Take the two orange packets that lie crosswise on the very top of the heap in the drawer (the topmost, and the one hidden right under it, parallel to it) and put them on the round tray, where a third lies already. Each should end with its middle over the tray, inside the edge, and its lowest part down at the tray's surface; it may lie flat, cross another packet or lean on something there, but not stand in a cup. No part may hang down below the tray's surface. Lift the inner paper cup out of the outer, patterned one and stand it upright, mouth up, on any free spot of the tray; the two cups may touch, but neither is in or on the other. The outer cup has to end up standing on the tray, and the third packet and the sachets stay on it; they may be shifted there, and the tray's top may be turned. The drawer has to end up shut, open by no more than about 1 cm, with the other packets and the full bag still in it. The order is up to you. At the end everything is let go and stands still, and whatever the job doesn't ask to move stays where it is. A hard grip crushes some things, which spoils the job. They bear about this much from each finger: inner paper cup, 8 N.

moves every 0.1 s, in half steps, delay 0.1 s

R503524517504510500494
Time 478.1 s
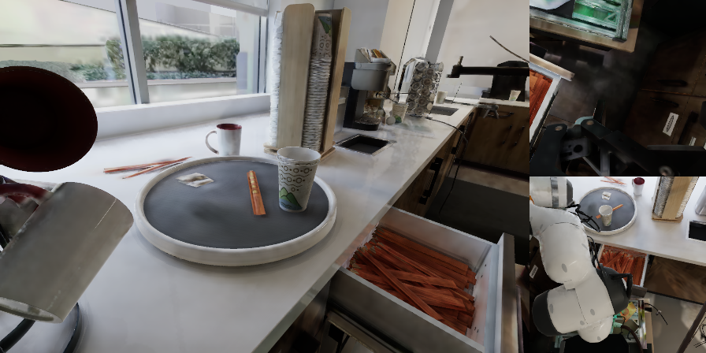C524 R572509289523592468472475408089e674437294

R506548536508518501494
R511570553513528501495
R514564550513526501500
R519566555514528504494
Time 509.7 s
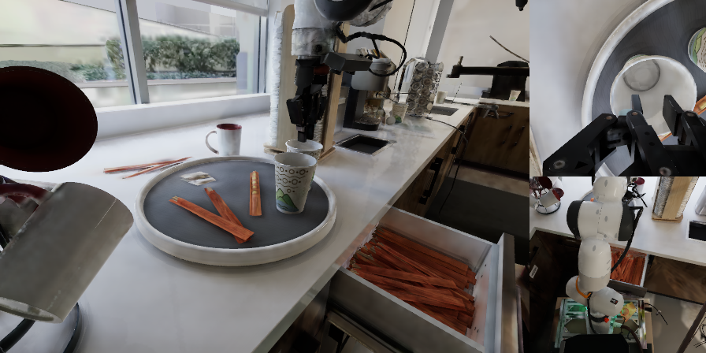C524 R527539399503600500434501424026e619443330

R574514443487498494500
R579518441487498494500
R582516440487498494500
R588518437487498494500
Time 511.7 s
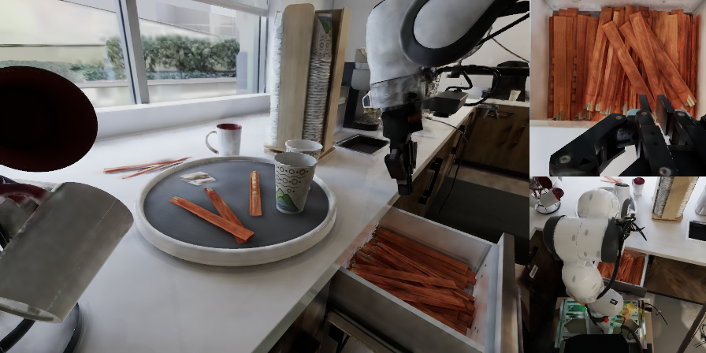C524 R577558368525595482435503424014e636434310

R561508453490500502500
R561510453490500502495
R564510450490500502495
R571514444488500501500
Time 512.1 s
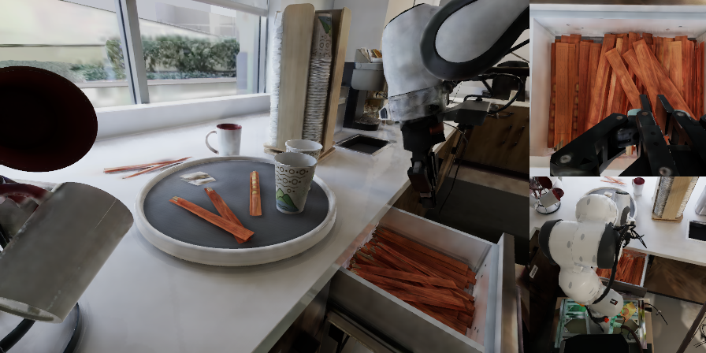C524 R587562362529593478435503424009e639433307

R556510453490500502500
R559510452490500502500
R562512451490500502500
R572516447490500502500
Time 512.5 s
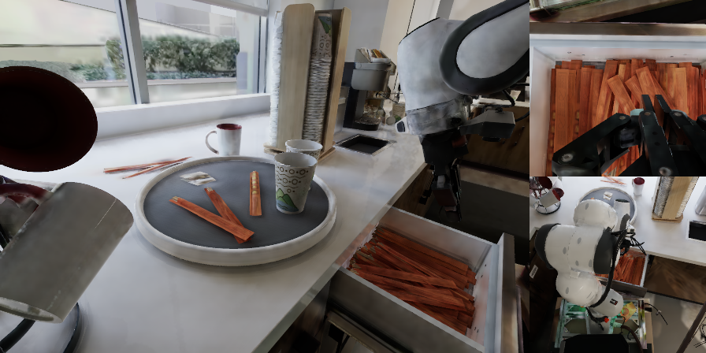C524 R596566356533591475435503424009e642433304

R557510458492500503500
R559510457492500503494
R562512456492498503494
R571516451491498500500
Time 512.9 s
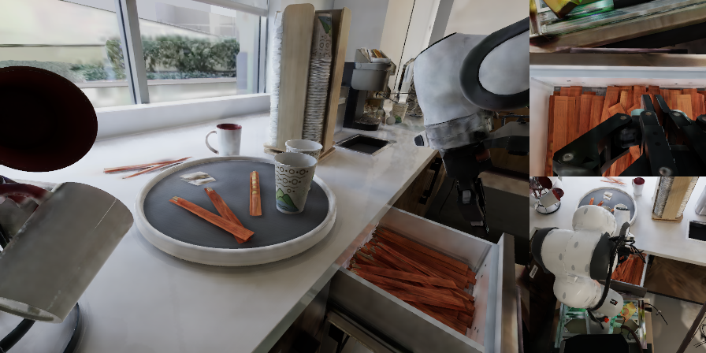C524 R606569349536589471434502425003e644433301

R557510462493498501500
R560514464493498501500
R565518463494498499500
R573524460492498499490
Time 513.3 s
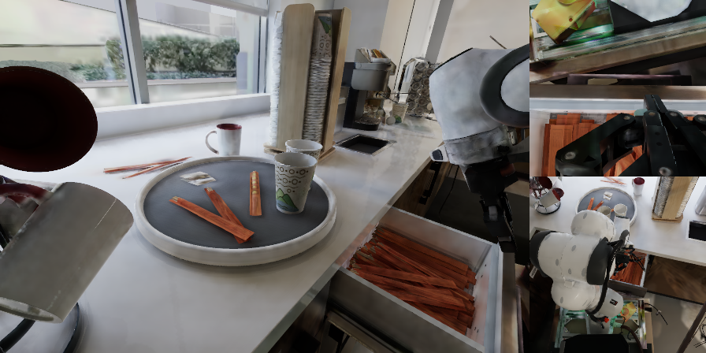C524 R615573343539586467434501425003e646433299

R558518469
R549534474
R542550480498498504500
R537556482
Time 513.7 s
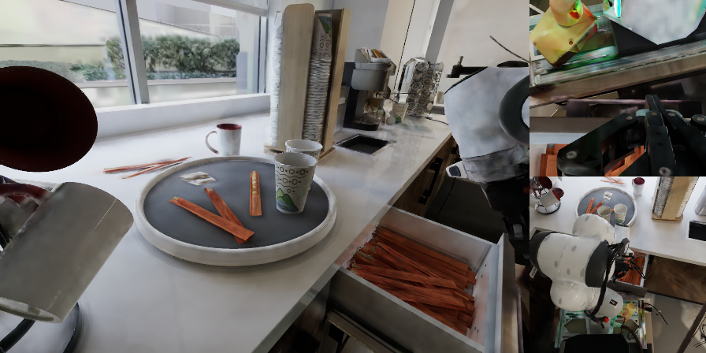C524 R623579338540585466434501425000e646433300

R521570492
R505582502
R496572509
R476554524498502504500
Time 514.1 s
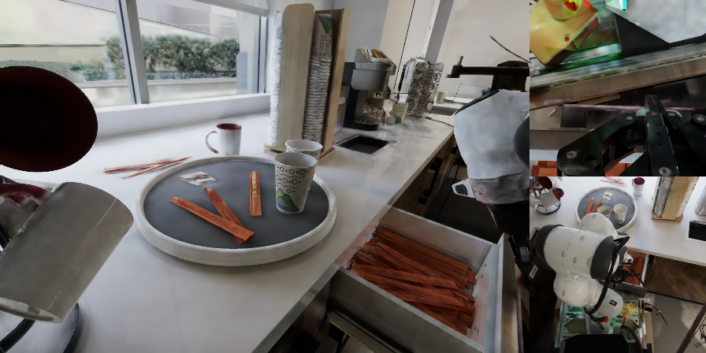C524 R625589336539586467436500423000e641433306

R457532542503502508500
R436514563508502512500
R424504575512502517500
R409502590517502521500
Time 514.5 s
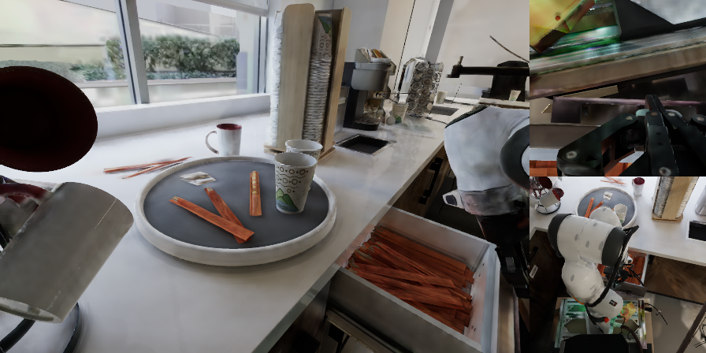C524 R622593339537587468436499423000e636434314

R397502596518502523500
R392502598518502523500
R394500595516504523500
R393500590516504523500
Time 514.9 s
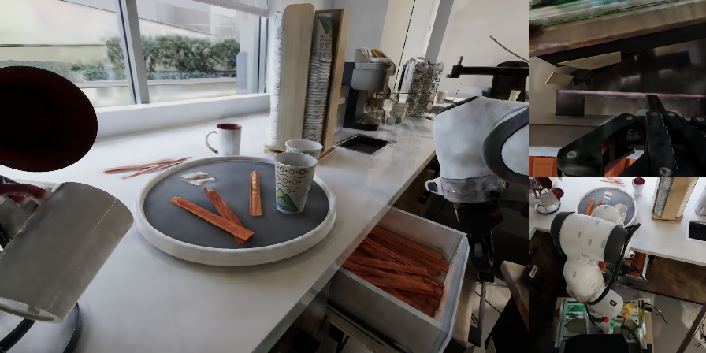C524 R610594350529593476436500423000e635435316

R395500586514504522500
R398500581514504522500
R398502579514504522500
R398502579516504523500
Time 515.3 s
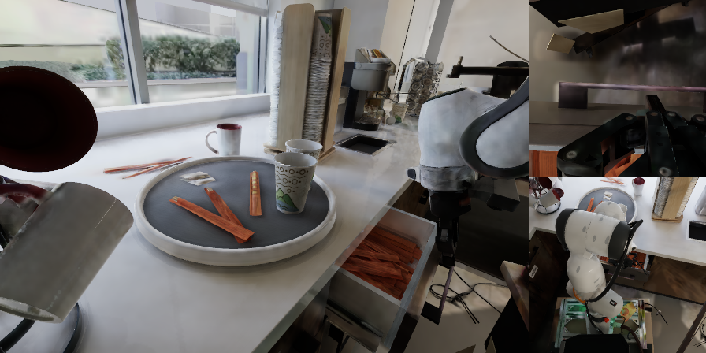C524 R598594362519597485436500423000e632436321

R398502579517504525500
R396502580519504526500
R402502576518504528500
R409502571517504525500
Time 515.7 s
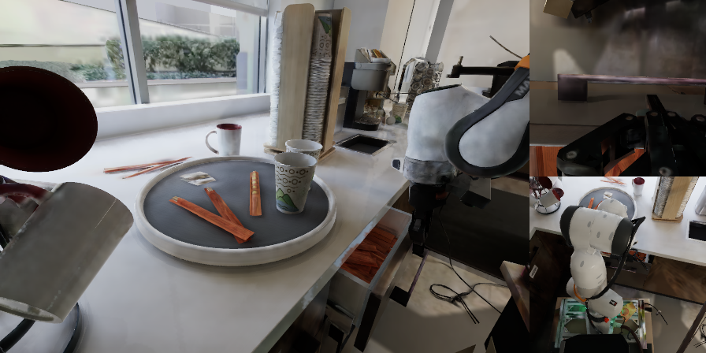C524 R588594371508599493436500423000e629437324

R430500552511502518500
R439500543516502523500
R448502538521502527500
R458502529519502526500
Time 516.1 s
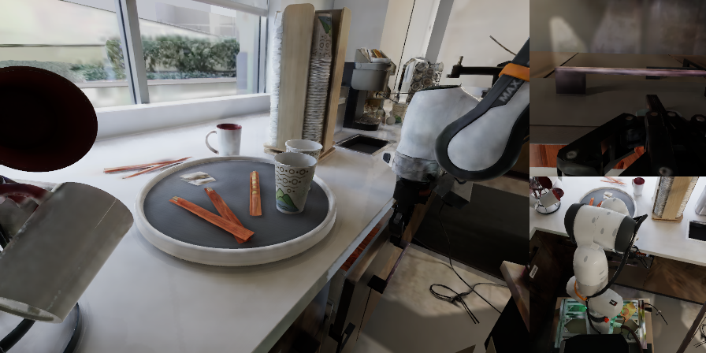C524 R579595378497600502435500424000e627439327

R464500526521500527500
R470500524521498527500
R476498524522498525500
R485498524516498518500
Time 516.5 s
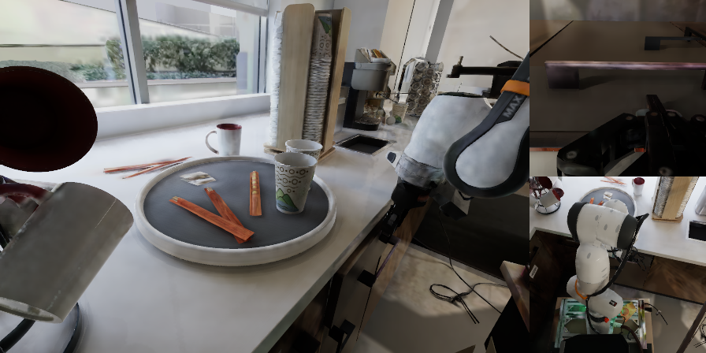C524 R574596379484598513435499424000e625440330

R486498527516500518500
R485498528520500520500
R482496531522500523500
R483496532520498520500
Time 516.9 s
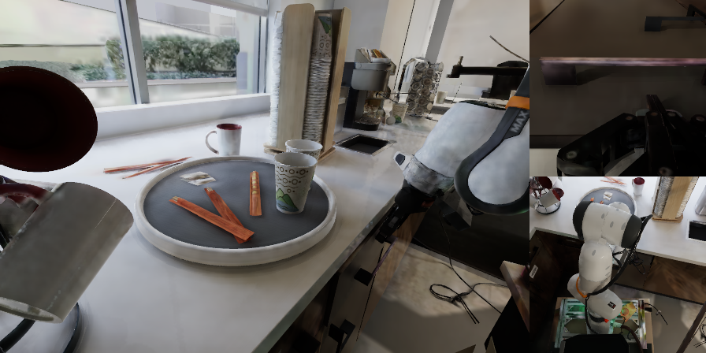C524 R573596380474594520435499424000e624443335

R485496528514498513500
R488496526508498506500
R492494523505498502500
R495494522
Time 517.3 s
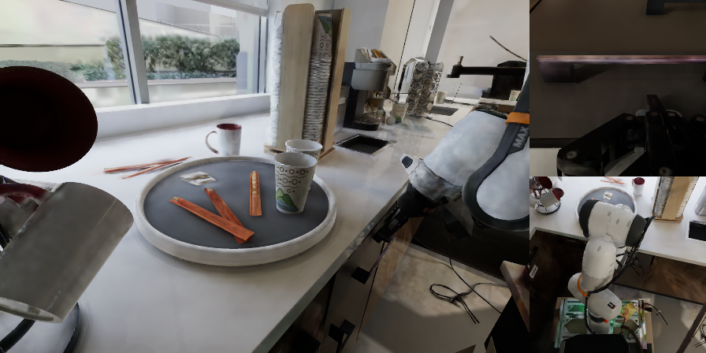C524 R572597381470592524434498425000e623445338

R495492522
R495492522
R495492522
R495494522
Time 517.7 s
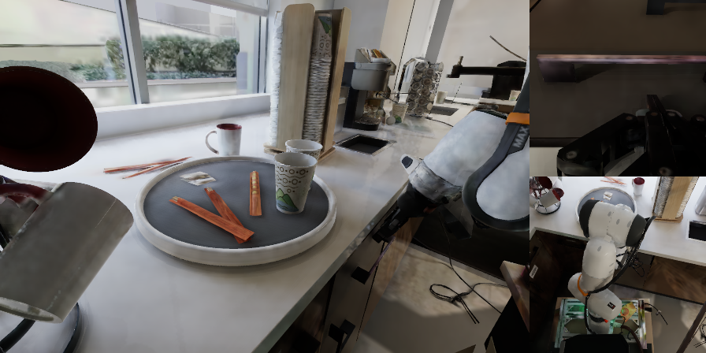C524 R572596382469592524435499424000e623445338

R494494517
R496496514
R498500505
R498500505
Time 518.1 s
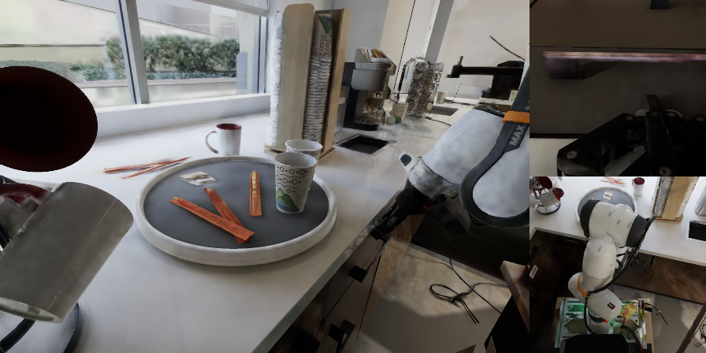C524 R571596383469592525435499424000e623445339

R498500505
R498500505
R498500505
R498500505
R498500505
R498500505
R498500505
R498500505
R520488489498500495516
R545476474497498488516
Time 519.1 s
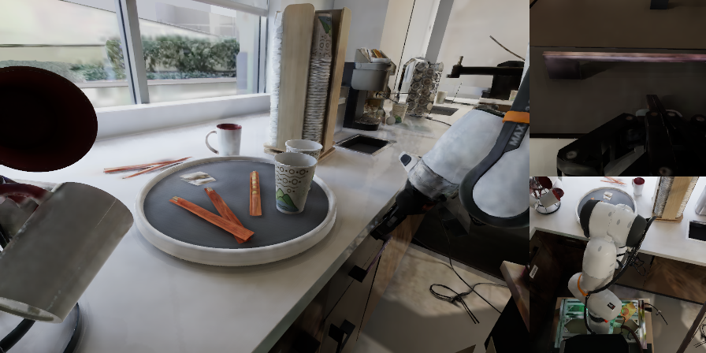C524 R571596383469592525435499424003e624444338

R552472468495498487513
R567444464493498477530
R582422460490500469527
R587400463488500464540
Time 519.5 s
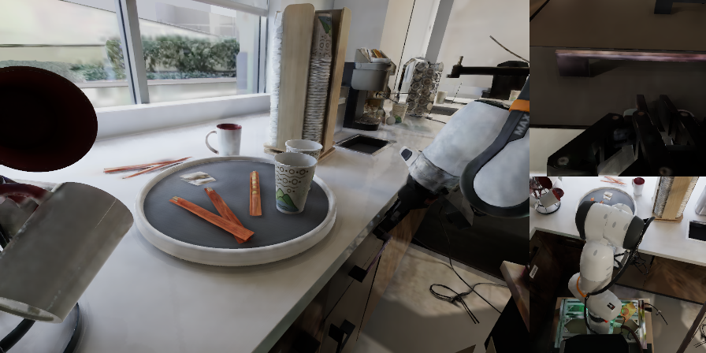C524 R575591384475594523436502423029e628440329

R591384464489500462539
R577410465493502471529
R560444464497502481519
R548482462497502488509
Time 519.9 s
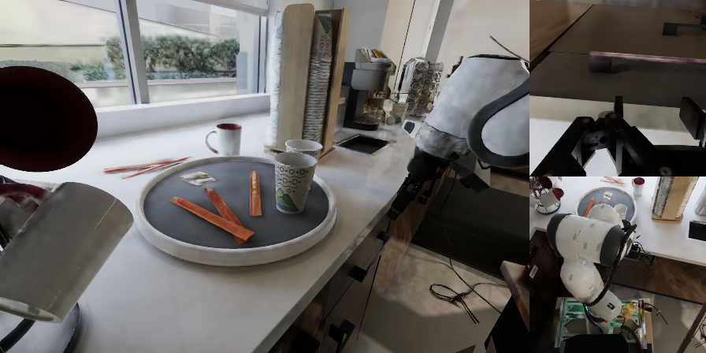C524 R581576385487597521437508422068e637434311

R542508460495502491500
R539518463494502493500
R535516466494502493500
R530510472496502494500
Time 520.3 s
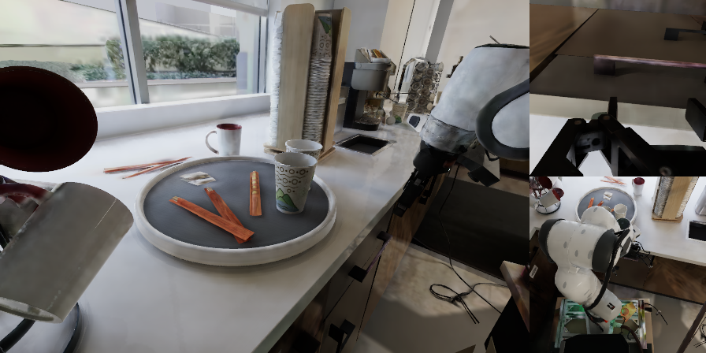C524 R584576382489598519438508422068e639433306

R519502482
R510496493
R501494498
R497496501
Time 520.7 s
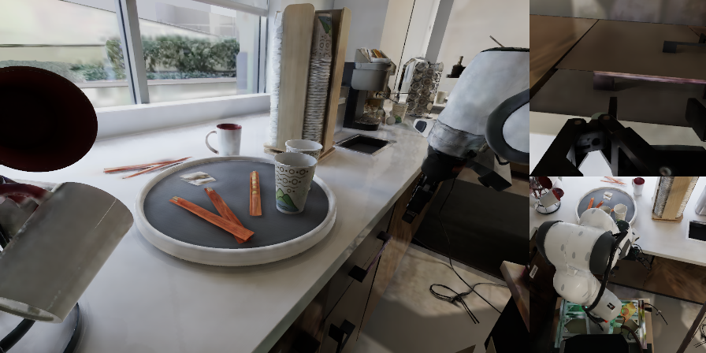C524 R587577380491598519437509423068e640433304

R496500500
R496502500
R496502500
R496502500
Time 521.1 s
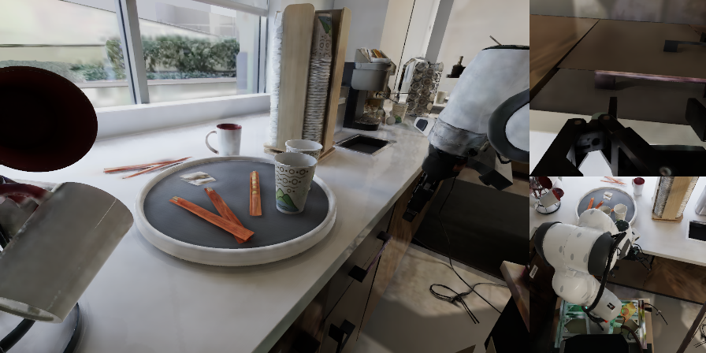C524 R587576380491598519437509423068e640433304

R496502500
R496502500
R496502500
R496502500
R497502501
R497502501
R497502501
hold
R497502501
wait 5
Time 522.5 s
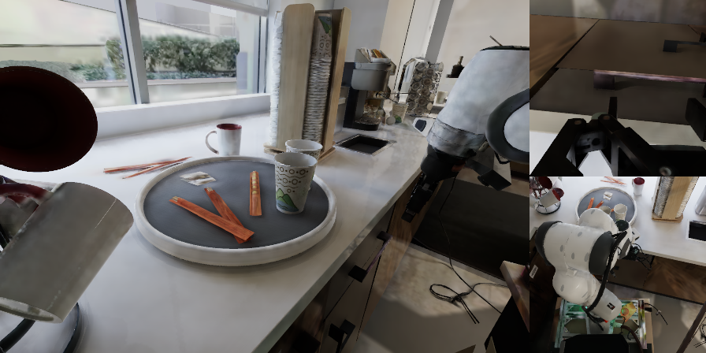C524 R586577380491598519437509423068e640433304

done
